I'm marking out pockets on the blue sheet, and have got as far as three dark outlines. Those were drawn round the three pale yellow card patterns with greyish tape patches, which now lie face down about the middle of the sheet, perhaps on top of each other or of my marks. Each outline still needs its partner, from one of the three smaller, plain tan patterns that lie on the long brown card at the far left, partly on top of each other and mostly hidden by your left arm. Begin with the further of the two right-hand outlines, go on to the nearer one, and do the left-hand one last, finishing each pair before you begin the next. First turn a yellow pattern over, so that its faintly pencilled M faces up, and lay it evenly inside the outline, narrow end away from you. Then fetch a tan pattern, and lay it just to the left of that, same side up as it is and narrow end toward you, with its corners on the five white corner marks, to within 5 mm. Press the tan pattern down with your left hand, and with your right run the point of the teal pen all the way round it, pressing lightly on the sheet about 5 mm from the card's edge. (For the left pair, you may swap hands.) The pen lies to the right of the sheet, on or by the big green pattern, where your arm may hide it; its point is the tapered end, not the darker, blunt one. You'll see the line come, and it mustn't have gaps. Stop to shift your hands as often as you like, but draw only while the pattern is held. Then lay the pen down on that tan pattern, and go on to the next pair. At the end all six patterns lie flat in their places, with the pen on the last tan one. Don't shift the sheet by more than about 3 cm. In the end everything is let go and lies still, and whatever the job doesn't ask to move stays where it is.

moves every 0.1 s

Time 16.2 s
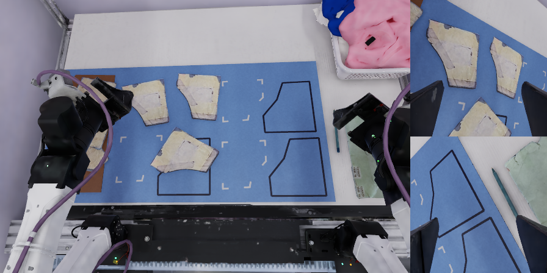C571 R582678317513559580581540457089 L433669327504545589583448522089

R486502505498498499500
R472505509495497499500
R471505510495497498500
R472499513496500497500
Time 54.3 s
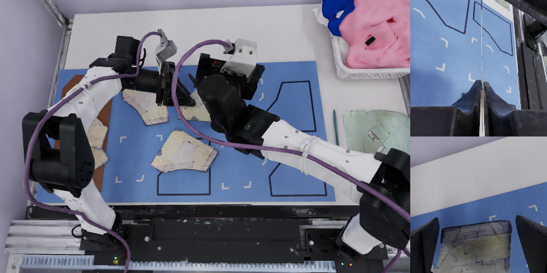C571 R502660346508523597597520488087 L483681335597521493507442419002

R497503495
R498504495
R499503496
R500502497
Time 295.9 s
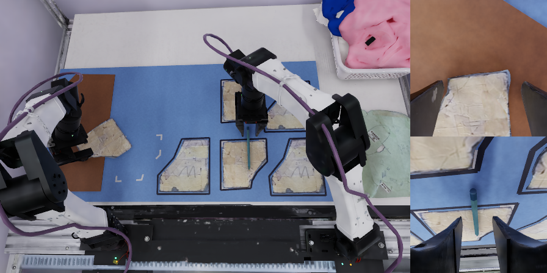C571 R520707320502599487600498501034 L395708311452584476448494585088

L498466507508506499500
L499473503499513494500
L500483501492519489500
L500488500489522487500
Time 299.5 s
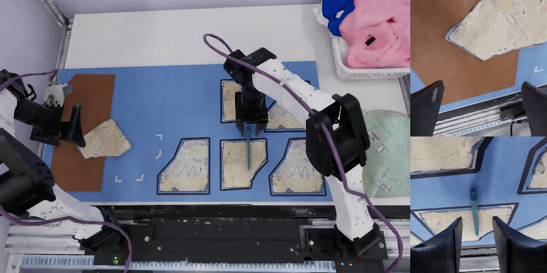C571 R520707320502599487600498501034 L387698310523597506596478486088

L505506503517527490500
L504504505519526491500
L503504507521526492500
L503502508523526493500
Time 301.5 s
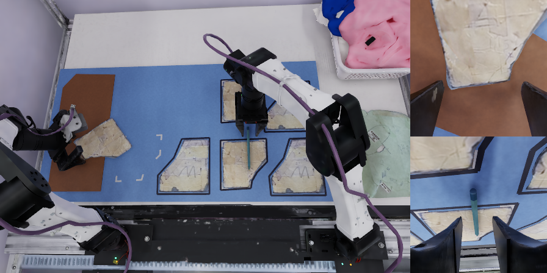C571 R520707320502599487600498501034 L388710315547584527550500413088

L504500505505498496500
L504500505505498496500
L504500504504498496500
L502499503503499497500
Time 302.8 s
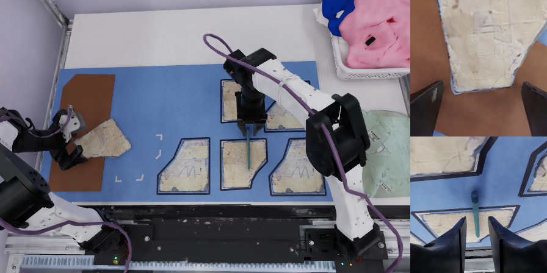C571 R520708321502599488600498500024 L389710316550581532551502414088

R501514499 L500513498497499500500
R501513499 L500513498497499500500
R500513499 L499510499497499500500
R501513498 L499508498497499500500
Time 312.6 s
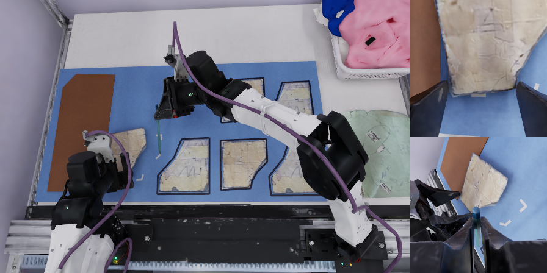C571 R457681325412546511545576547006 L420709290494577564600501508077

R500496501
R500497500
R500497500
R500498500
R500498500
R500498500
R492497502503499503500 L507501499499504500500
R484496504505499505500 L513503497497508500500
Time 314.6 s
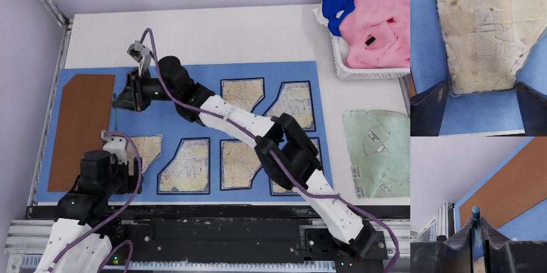C571 R429674331401509511515568572006 L427712289504581558600501492077

R487527499502498502500
R490527499502499502500
R489528499502499502500
R489531498501499502500
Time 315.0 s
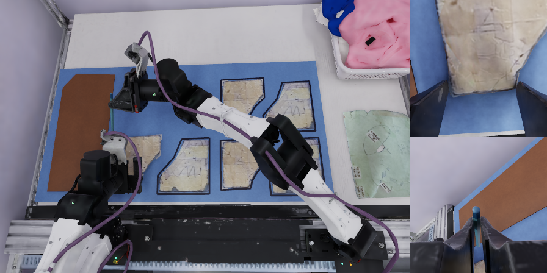C571 R427675331401506511512567574006 L427711289503581559600502493077

R488533498501499502500
R489533498
R492530498
R494526499
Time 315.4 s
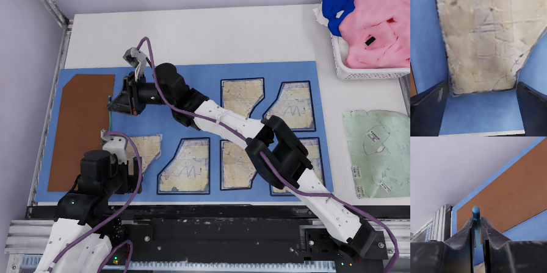C571 R425678330401504510510566575006 L427711289503581559600502492077

R495524499
R496524500
R496525499
R496525499
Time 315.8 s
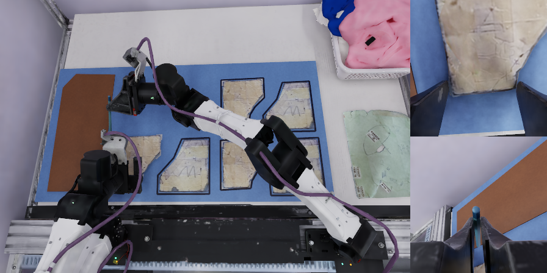C571 R425678331401503510510565575006 L427711289503581559600502492077

R496525499
R497518499
R499507500
R500496501
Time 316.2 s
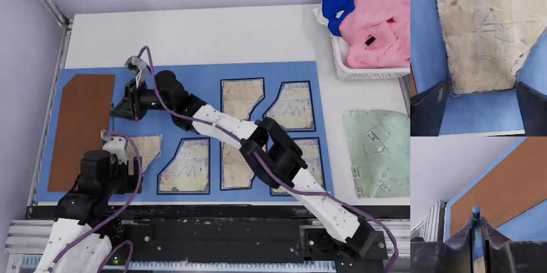C571 R424686330401506509511567574006 L427711289503581559600502492077

R500491502
R501492502
R501493502
R501494502
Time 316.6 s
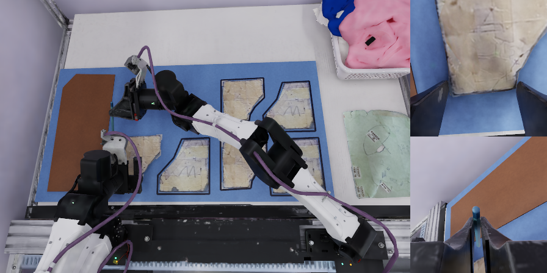C571 R424685330401505509510566574006 L427711289503581559600502492077

R501495501
R501495501
R501495501
R501495501
R501495501
R501495500
R500495500
R500495500
R500495500
R500495500
R500495500
R500496500 L500500500501500500514
R500495500
R500496499
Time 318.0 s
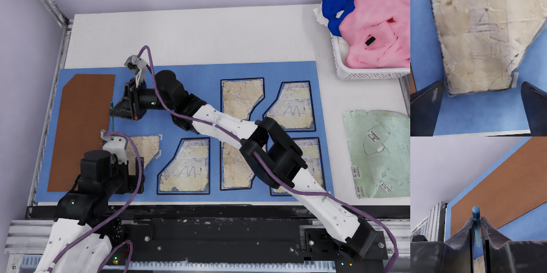C571 R424685330401505509510566574006 L427711289503581559600502492088

R500496499 L500500500500500500494
R500498499
L500501500500500500504
R500504500 L499501500500500500506
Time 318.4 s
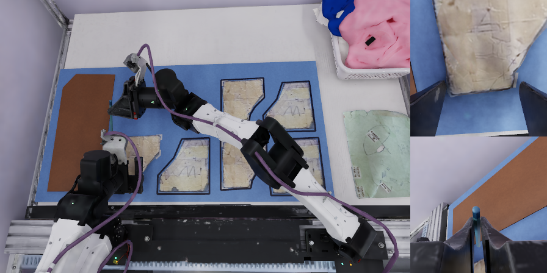C571 R424683330401504509510566575006 L427711289503581559600502492086

R500505500 L500501500500500500505
R500505500
R500505500
R500505500
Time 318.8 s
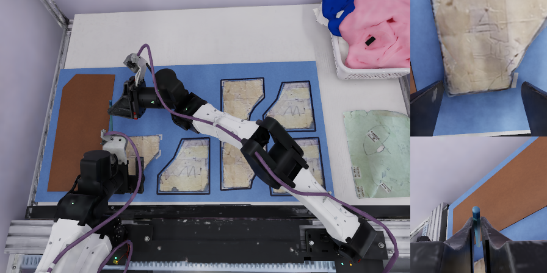C571 R424683330401504509510566575006 L427711289503581559600502492088

R500504500 L500492505506500499500
R500504500 L501483509512500498500
R500504500 L501471513520500498500
R500504500 L502465515523501497500
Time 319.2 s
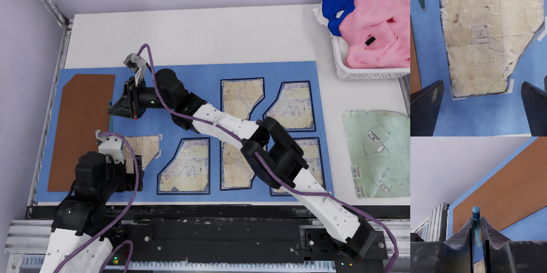C571 R424683330401504509510566575006 L427706293505571570600501492088

R500504500 L501475510517500498500
R500504500 L498486505505493497494
R500504500 L497494503496485496494
R500504500 L495497503491478494489
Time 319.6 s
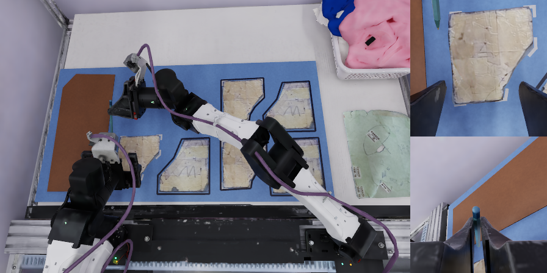C571 R424683330401504509510566575006 L428701295503565576600498497082

R500504500 L494495505491473493489
R500504500 L490497505492469493489
R500503500 L489499504492467493489
R500503500 L489501503492467493489
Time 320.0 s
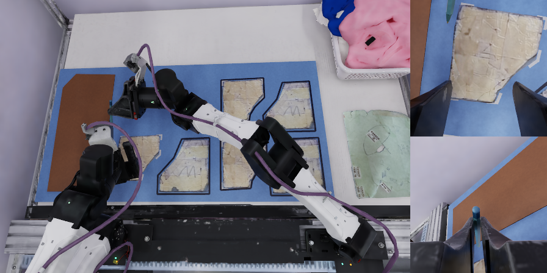C571 R424683330401504509510566575006 L428701295490573568597493521066

R500503500 L489502502492467493489
R500503500 L489503501492468493489
R500503500 L489505500492468494489
R500503500 L490507500491469494489
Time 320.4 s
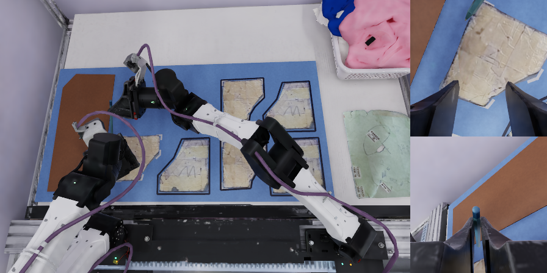C571 R424683330401504509510566575006 L428702296479580557587489548051

R500503500 L489509499491469494489
R500503500 L490506498493476496489
R500503500 L490506497495481498489
R500503500 L490506496496485500491
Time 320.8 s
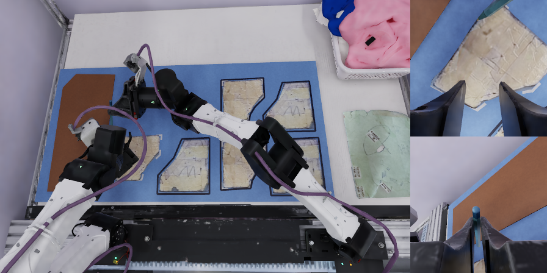C571 R424683330401504509510566575006 L429705296474584547576488564036

R500503500 L489507496496486500495
R500503500 L489508497496487501500
R500503500 L489508498496488501500
R500503500 L490505498497490501500
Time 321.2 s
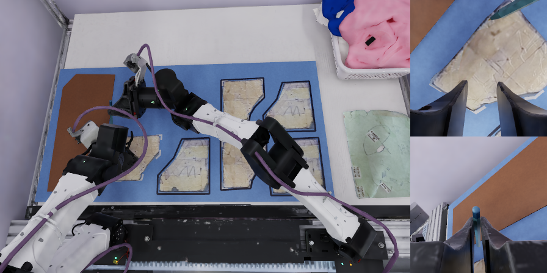C571 R424683330401504509510566575006 L429707296471586541570489571032

R500503499 L491502499498493502500
R500503500 L492499500500494502500
R500503500 L492498500500495502500
R500503500 L492498499500496502500
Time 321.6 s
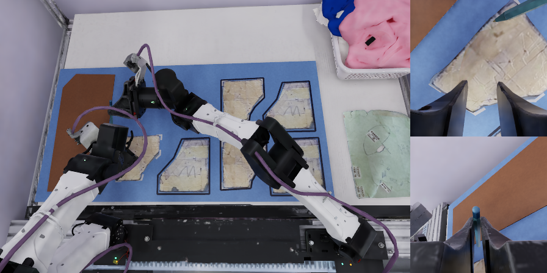C571 R424683330401504509510566575006 L429708296471587541568489573032

R500502500 L492498499499496503500
R500503500 L493499499499497503500
R500502500 L495499498499498502500
R500503500 L496501496
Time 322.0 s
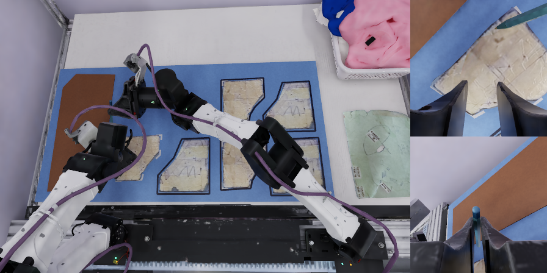C571 R424683330401504509510566575006 L428707296468586541566489574032

R500502500 L497501496
R500502500 L499501496
R500502500 L500501497
R500502499
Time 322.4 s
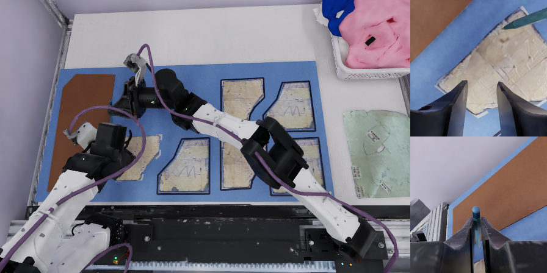C571 R424683330401504509510566575006 L427707295468586539566491575032

R500502500
R500502500
R500502500
hold
hold
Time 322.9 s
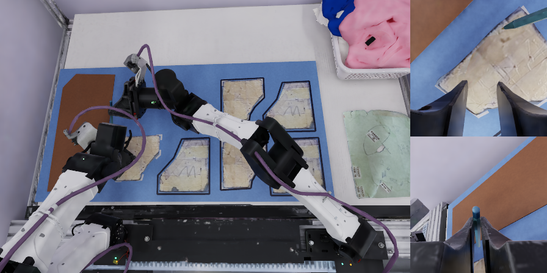C571 R424683330401504509510566574006 L427707295468586539566491575032

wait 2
L500506498497500501500
L500510495494500501500
L499514494492500502500
L499514494492500502500
L499512494493500502500
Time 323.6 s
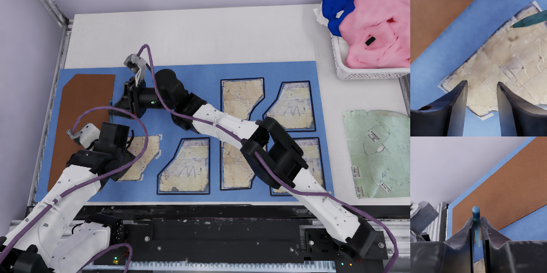C571 R424683330401504509510566574006 L427710294466588533566497575032

L499510495494500501500
L499510495494500501500
L500509495495500501500
L500507495496500501500
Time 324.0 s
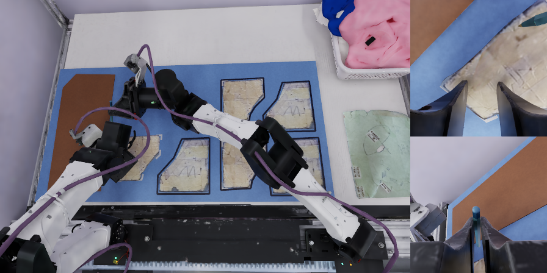C571 R424683330401504509510566574006 L426712293465589530566501575032

L500506495496500500500
L500506494496500500500
L500506494496500500500
L501505494497500500500
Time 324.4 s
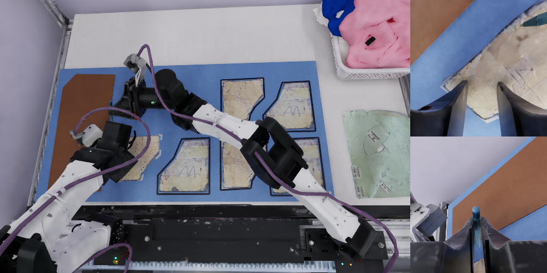C571 R424683330401504509510566574006 L426712293465589529566501575032

L501505495497500500500
L501505495497500500500
L500505495497500500500
L500505495497500500500
L500505495
L500504495
L500504495
L502504496
L504504496498502499500
L506504496498502498500
L507504496498502497500
L508504496498502497500
L509504496498503496500
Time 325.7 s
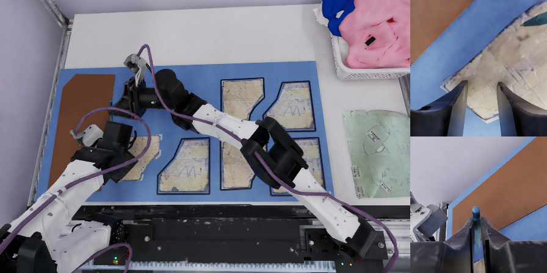C571 R424683330401504509510566574006 L427712293465589529566502575032

L509504496498503496500
L509504496498502496500
L508504496498502496500
L508504497498502496500
L508504497498502496500
L508504496498502496500
L507504497498502497500
L507504497498502497500
L507504497498502497500
L507504497498502497500
L508504497498502497500
L508504496498503497500
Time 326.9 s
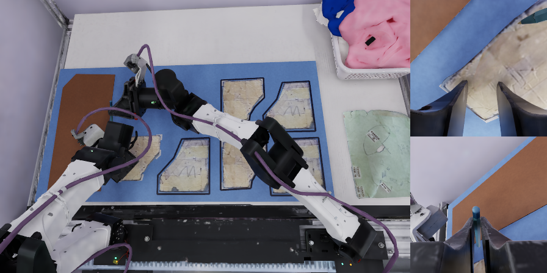C571 R424683330401504509510566574006 L427712293465589529566502575032

L509504497498503496500
L510504497498503496500
L509504496498503496500
L509504496498503496500
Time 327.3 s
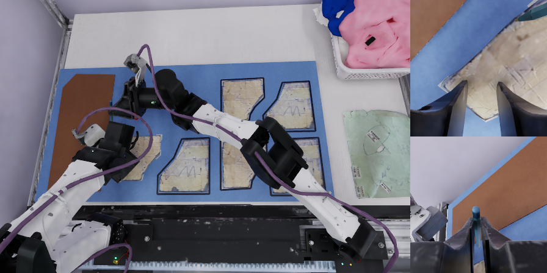C571 R424683330401504509510566574006 L427712293465589529567501574032

L508504496498503496500
L508504496498502496500
L508504496498502496500
L508504496498502496500
L508504496498502496500
L508504496498502496500
L508504496498502496500
L507504496498502497500
L507504496498502496500
L507504496498502496500
L507504496498502497500
L507504496498502497500
R497511490499498499490 L504505496497501498500
R494523481497495498494 L501505495497500499500
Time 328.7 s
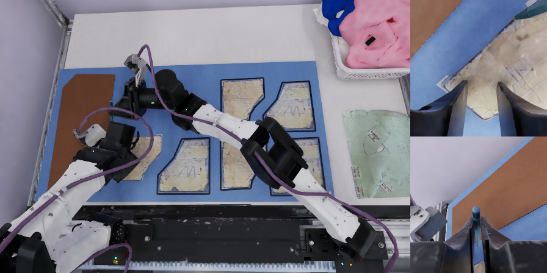C571 R424685329401505509510566574006 L428712293466589530567501574032

R491533472495493497494 L498505494496499500500
R491526475496494498494 L498505494496499500500
R494517483497495499494 L499506493496500500500
R498505492499497501494 L500506493496500499500
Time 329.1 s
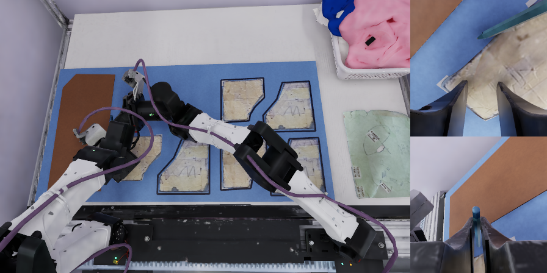C571 R422693323401510505510569571006 L428712293466589529567502574032

R499496498501498502494 L500507492496500499500
R499495498501498503494 L500507491496500499500
R500495498501498502494 L500508490495500499500
R500495499501498502494 L500509489495500499500
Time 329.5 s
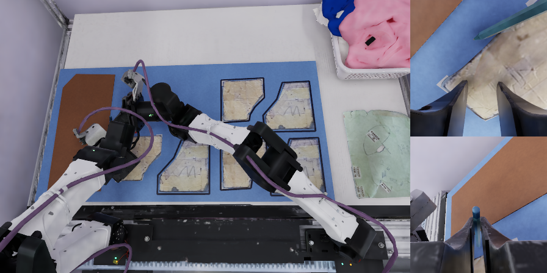C571 R422693322400508504509569572006 L428712293466589529567502574032

R500497498 L500510487494500499500
R500498499 L500511485493500499500
R499506499 L500511485493500499500
R499514499 L500511485493500499500
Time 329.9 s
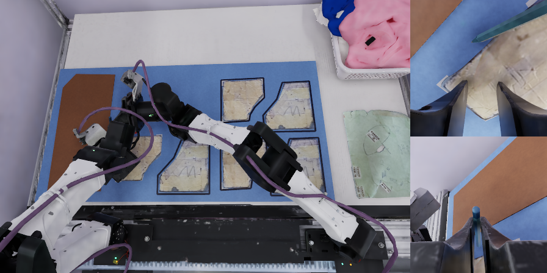C571 R422692322400507503507569572006 L428712293466589529567502574032

R500507507505504499494 L500511486493500499500
R502496515509508498494 L500511486493500499500
R505493521513512495494 L500511486493500499500
R508497524516516491494 L500511486493500499500
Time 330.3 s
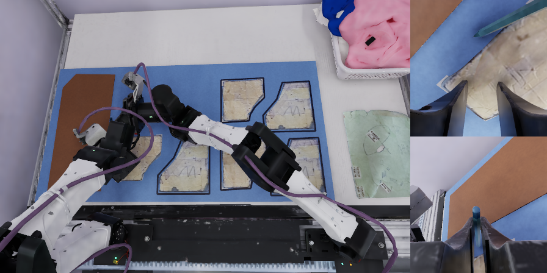C571 R421694322400507505509567574006 L428712293466589529567502574032

R510496526518518488494 L500511486493500499500
R511497526518519486494 L500511486493500499500
R510493527517518486494 L500511486493500499500
R509488526516518486494 L500511486493500499500
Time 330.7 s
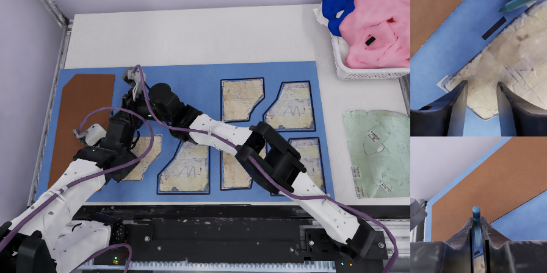C571 R422692328402511519522555580006 L428712293466589529567502574032

R508492527513518484494 L500511486493500499500
R508495528510519483494 L500511486493500499500
R507503531507519482494 L500511486493500499500
R509511534505521481494 L500511486493500499500
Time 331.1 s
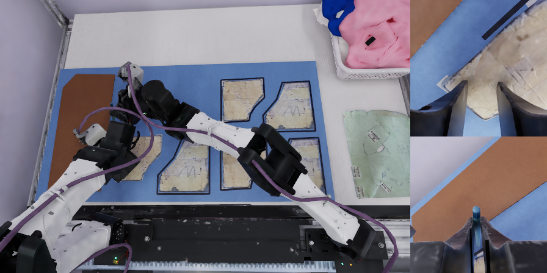C571 R422690333407518533537546580006 L428712293466589529567502574032

R520508525500523481494 L500511486493500499500
R530506514496524482494 L500511486493500499500
R538512502492524480494 L500511486493500499500
R544515494489524477494 L500511486493500499500
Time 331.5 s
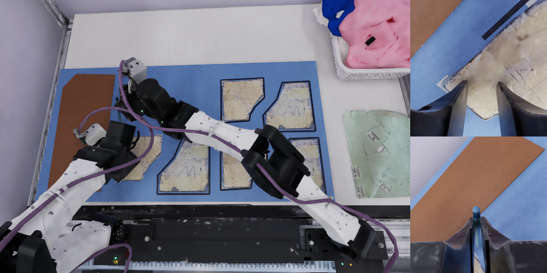C571 R427690337417529548556543571006 L428712293466589529567502574032

R546515498488524478494 L500511486493500499500
R548514503488523480494 L500511486493500499500
R551512511489521482494 L500511486493500499500
R554510516490519484494 L500511486493500499500
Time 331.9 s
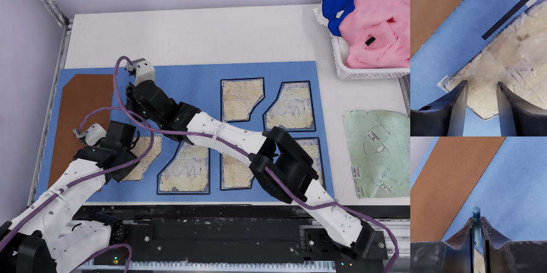C571 R434691337430542557571542556006 L428712293466589529567502574032

R548507509492511486494 L499511486493500499500
R544504506494504488494 L499511486493500499500
R537497505501497490494 L499511486493500499500
R530490502506491493494 L499511485493500499500
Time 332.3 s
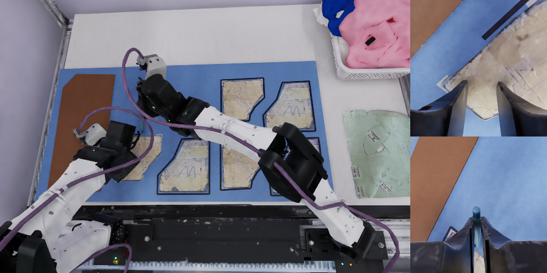C571 R442692339434548558575542551006 L428712293466589529567502574032

R526486498510486495494 L500511485493500499500
R524483496513482497494 L500511485493500499500
R525480495515480499494 L499511486493500499500
R526476494517478501494 L499511486493500499500
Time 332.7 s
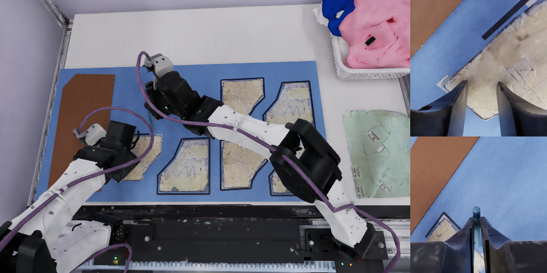C571 R448691337425544550566537565006 L428712293466589529567502574032

R528474494517480503494 L500511486493500499500
R530473495517481504494 L500511486493500499500
R518477482514483504494 L500511486493500499500
R505481470512484503494 L500511486493500499500
